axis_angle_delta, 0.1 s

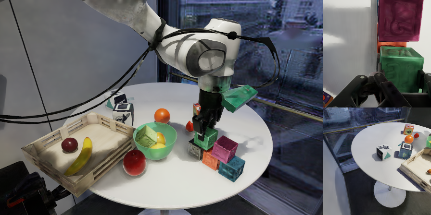R 655 -206 102, -1 1 -100, -100 -1 1, 45. Camera 185 -485 494, 61 63 -48, 72 -69 0

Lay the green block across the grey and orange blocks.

position: 0.3 -0.6 -0.7; rotation: -0.82 -0.56 0.10 0.7; gripper: 0.6
